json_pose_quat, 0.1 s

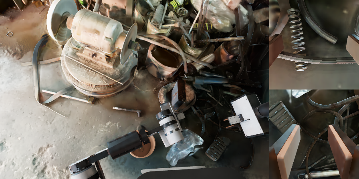R 354 -233 222, -1 12 -99, 99 17 1, 28. L 409 -64 46, 11 -41 -91, -97 -26 0, 66. Camera 222 201 950, 37 -6 -93, -5 -100 5
{"right": {"position": [0.354, -0.233, 0.222], "rotation": [0.045, -0.643, -0.764, -0.042], "gripper": 0.028}, "left": {"position": [0.409, -0.064, 0.046], "rotation": [0.132, 0.774, -0.595, 0.172], "gripper": 0.066}}

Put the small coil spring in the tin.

{"right": {"gripper": 0.026}, "left": {"position": [0.408, -0.064, 0.036], "rotation": [0.131, 0.774, -0.596, 0.172], "gripper": 0.065}}
